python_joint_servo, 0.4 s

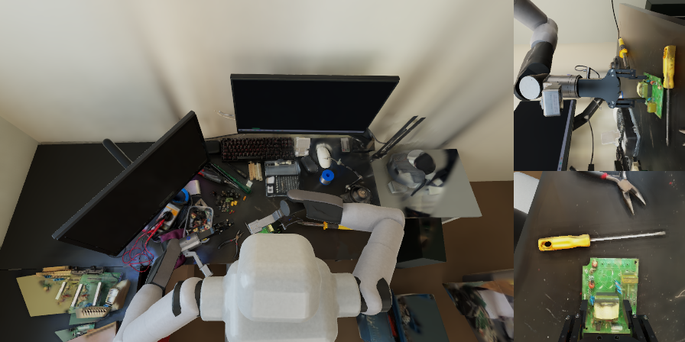R joints 58 37 -89 -111 4 48 58, 262 -12 27, -10 24 -96, 93 36 0, 43. L joints 32 45 3 -96 88 -48 47, 267 158 114, 42 -91 0, 0 0 -100, 25. Camera 13 50 1192, 41 0 -91, -2 -100 -1
right.servo_j([1.006, 0.637, -1.557, -1.939, 0.070, 0.842, 1.014])
right.gripper.move(0.043)
left.servo_j([0.562, 0.791, 0.051, -1.671, 1.533, -0.835, 0.827])
left.gripper.move(0.025)

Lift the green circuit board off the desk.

right.servo_j([1.009, 0.637, -1.555, -1.942, 0.070, 0.845, 1.011])
right.gripper.move(0.000)
left.gripper.move(0.024)
